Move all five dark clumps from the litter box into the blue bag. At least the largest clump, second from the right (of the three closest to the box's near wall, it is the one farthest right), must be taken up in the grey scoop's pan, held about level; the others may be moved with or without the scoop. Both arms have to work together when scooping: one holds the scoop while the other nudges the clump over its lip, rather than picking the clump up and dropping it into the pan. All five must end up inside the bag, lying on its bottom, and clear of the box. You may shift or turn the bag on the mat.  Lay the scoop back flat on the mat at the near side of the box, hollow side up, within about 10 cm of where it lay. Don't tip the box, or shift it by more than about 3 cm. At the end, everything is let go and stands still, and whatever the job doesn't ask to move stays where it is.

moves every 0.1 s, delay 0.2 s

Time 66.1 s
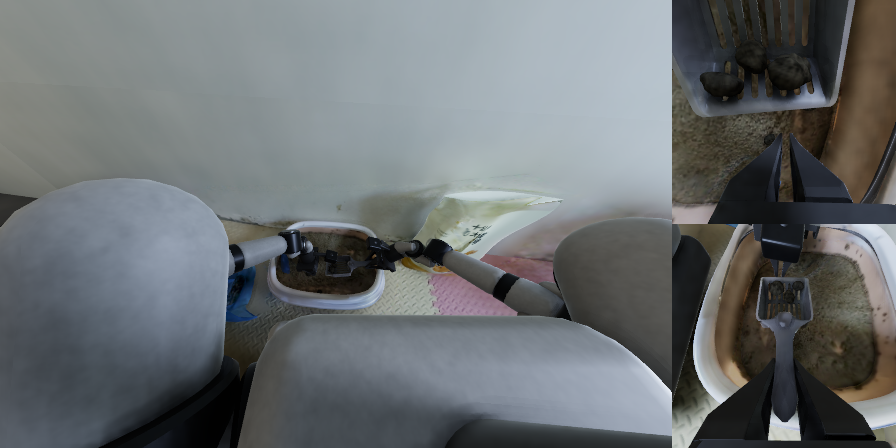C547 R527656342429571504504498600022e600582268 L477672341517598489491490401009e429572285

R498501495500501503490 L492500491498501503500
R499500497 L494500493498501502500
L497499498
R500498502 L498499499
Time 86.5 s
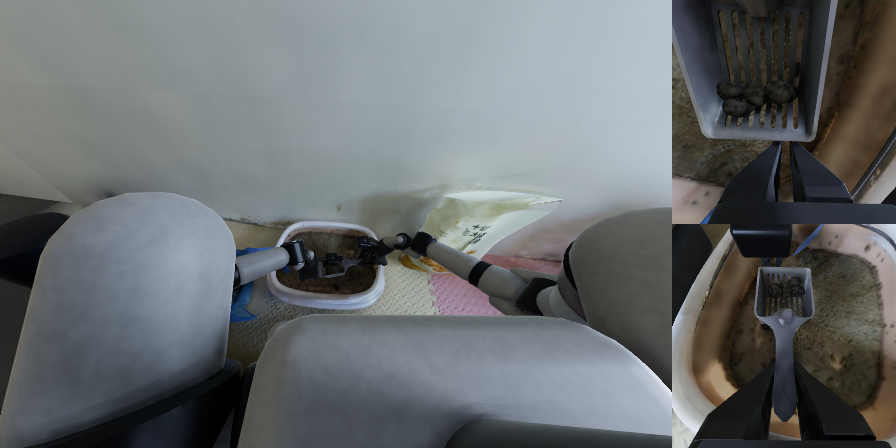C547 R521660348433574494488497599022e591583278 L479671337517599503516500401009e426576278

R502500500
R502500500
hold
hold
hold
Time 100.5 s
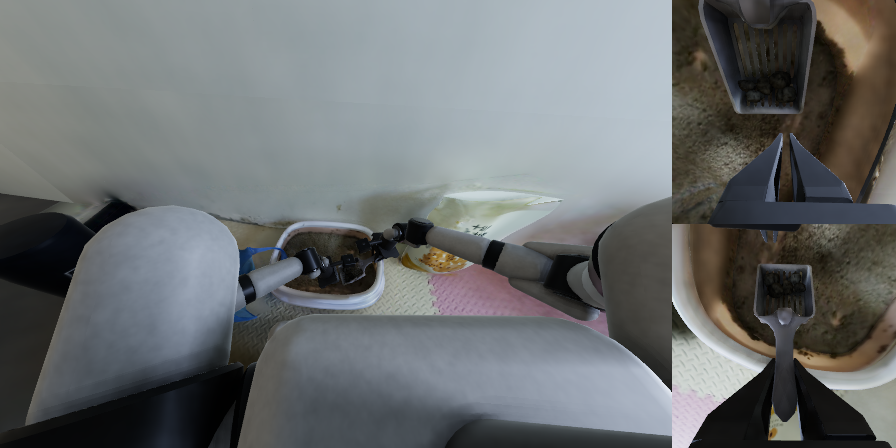C547 R537655348476597500476494597022e597569282 L498670335535593509525500403009e429585274

R506495496498504506490 L502471504500502493500
R508496496499504505490 L502472505501501493500
R510496494499505504490 L500473507501501493500
R509493492498507506490 L501470506501502492500
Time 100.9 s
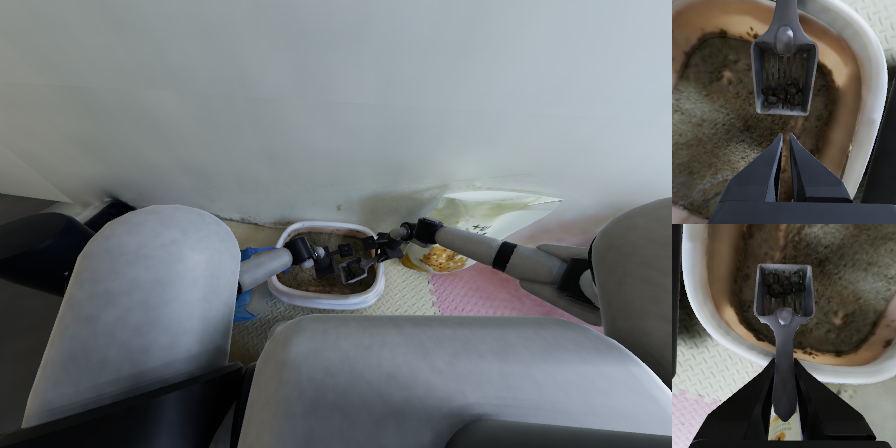C547 R539653347469595498480496598022e600568279 L498659338543589511525501403009e424580273

R507495495499505504490 L500480503500502495500
R511494493500506503490 L499483503500502497500
R510491488499508505490 L501478505500502495500
R514487484499512505490 L501472509501502494500
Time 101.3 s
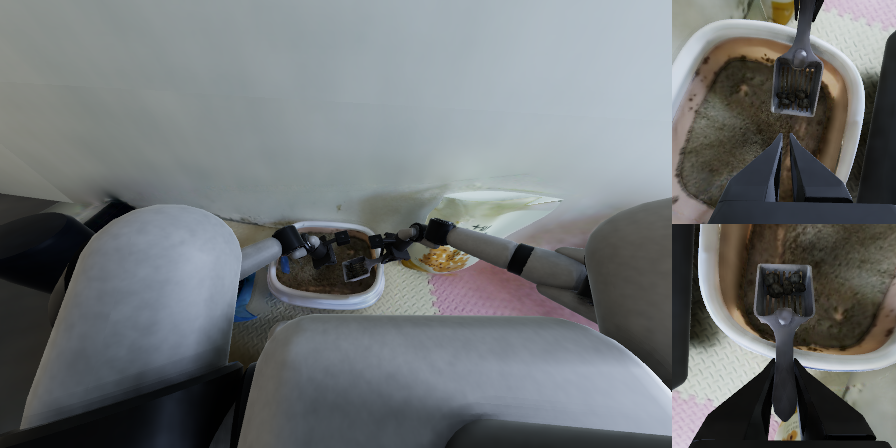C547 R542651344464593498487497599022e603567276 L498649341550585514524501403009e421577272

R518487482500515504490 L499472510501502494500
R516485477500516505490 L500474508501503494500
R517485474500517505490 L499475508501503494500
R517485473500518504490 L499475508501502494500
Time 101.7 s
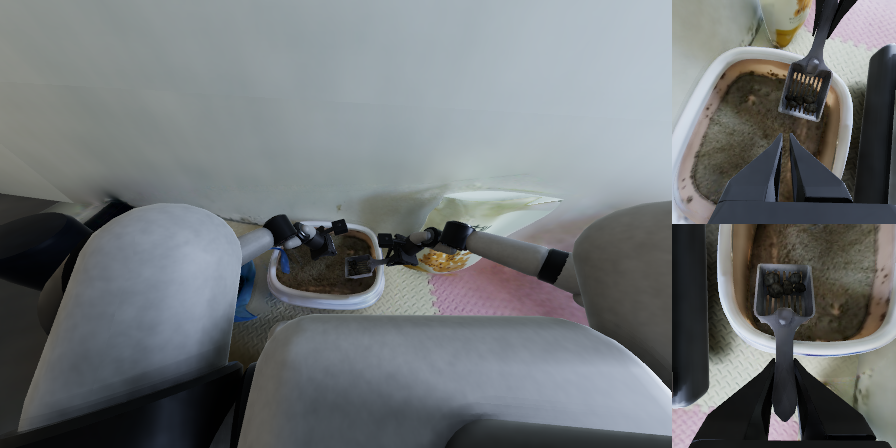C547 R544644338454589505505497600022e610560268 L498638344558580514522500403009e418573272

R515485471500518504490 L499475509501502495500
R512484471501518504490 L500478508500503495500
R511484470501519503490 L500479508500503495500
R507485471501518503490 L499481508500502496500
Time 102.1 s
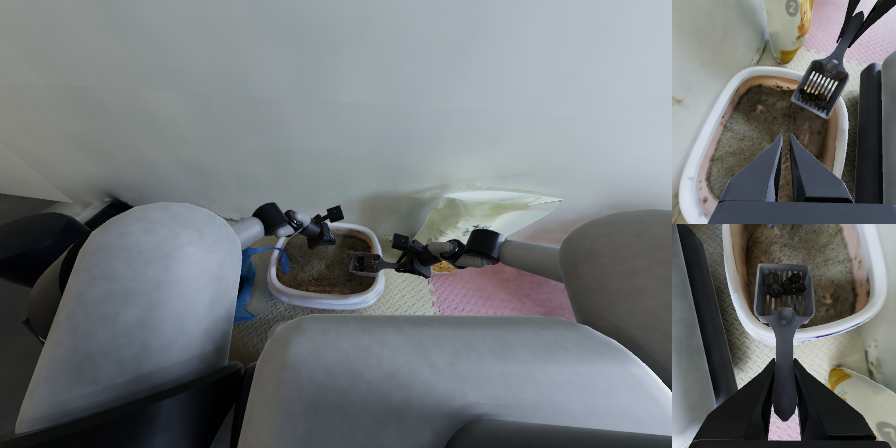C547 R549637328450585519531497595022e616547259 L498628348564575514521501402009e416570272

R505484473501518503490 L498484508500502497500
R503488481501513502490 L498490505
R502493488501507500490 L498495503
R502496494501505500490 L500498501499502499500
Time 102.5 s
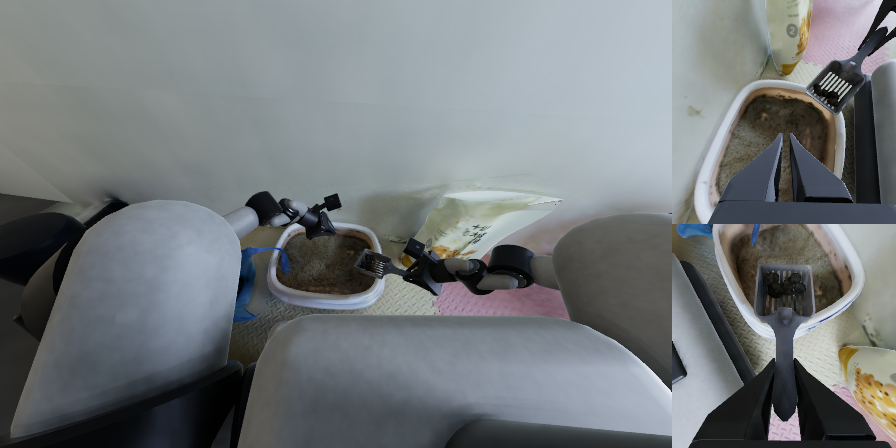C547 R551631318452582532553498585022e617535253 L498620351569572513519500402009e415568273

R499496493500505501490 L499498501
R500496494500505501490 L499497502
R499495494501504501490 L501496501500501499500
R500496495501503500490 L500497502
